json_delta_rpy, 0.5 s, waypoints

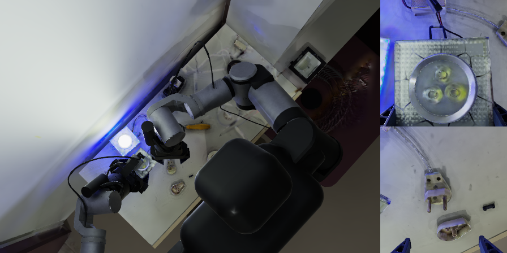R 234 41 94, -21 21 -96, -69 -72 0, 59. L 311 138 51, 4 -54 -84, -100 -7 -1, 82. Camera 156 30 1469, 9 -9 -99, -73 -68 0

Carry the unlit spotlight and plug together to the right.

{"right": {"position": {"x": 2.2, "y": 4.7, "z": -13.8}, "rotation": {"roll": -0.1, "pitch": 0.1, "yaw": 1.8}, "grip": 0.58}, "left": {"position": {"x": 0.1, "y": 4.4, "z": -22.7}, "rotation": {"roll": 0.0, "pitch": 0.1, "yaw": 0.2}, "grip": 0.39}}
